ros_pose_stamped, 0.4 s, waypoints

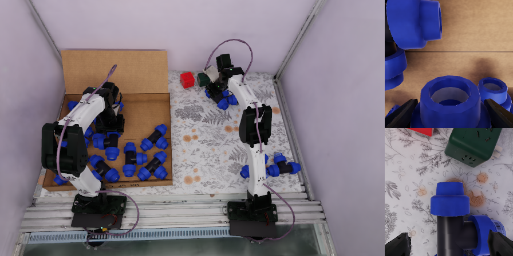R 559 -145 105, 44 15 -88, 66 -73 20, 66. L 281 287 103, -3 1 -100, 12 -99 -1, 55. Camera -182 3 989, 50 -5 -87, 3 -100 7
right_pose: {position: {x: 0.5589, y: -0.1452, z: 0.1050}, orientation: {x: 0.898, y: 0.370, z: 0.240, w: 0.014}}
right_gripper: {position: 0.0655}
left_pose: {position: {x: 0.2805, y: 0.2875, z: 0.1030}, orientation: {x: -0.998, y: -0.059, z: 0.013, w: 0.004}}
left_gripper: {position: 0.0549}

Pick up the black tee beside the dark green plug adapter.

right_pose: {position: {x: 0.5754, y: -0.1397, z: 0.0610}, orientation: {x: 0.897, y: 0.378, z: 0.230, w: 0.012}}
right_gripper: {position: 0.0640}
left_pose: {position: {x: 0.2840, y: 0.2869, z: 0.0675}, orientation: {x: -0.999, y: -0.050, z: 0.004, w: -0.001}}
left_gripper: {position: 0.0396}
